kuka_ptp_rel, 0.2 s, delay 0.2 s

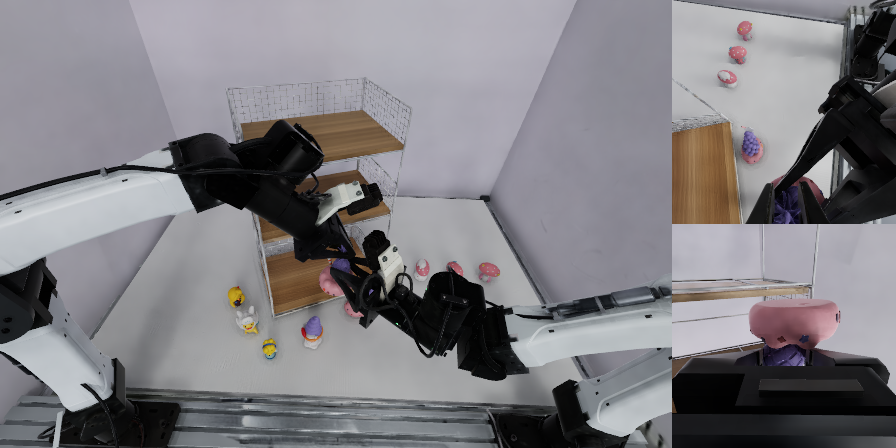R joints 77 83 40 43 26 0, 173 3 279, 64 77 0, -77 64 0, 32. L joints -61 93 100 -53 14 12, 184 -1 313, 13 -69 -71, -98 -18 0, 16. Camera -162 16 672, 75 0 -66, 3 -100 2

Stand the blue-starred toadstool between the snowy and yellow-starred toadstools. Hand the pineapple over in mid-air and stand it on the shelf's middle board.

R: PTP_REL {A1 -0.20, A2 0.16, A3 0.17, A4 0.14, A5 -0.20, A6 0.84}
R: GRIP(0.0)
L: PTP_REL {A1 0.48, A2 -0.54, A3 1.87, A4 -2.51, A5 0.35, A6 0.35}
L: GRIP(42.0)
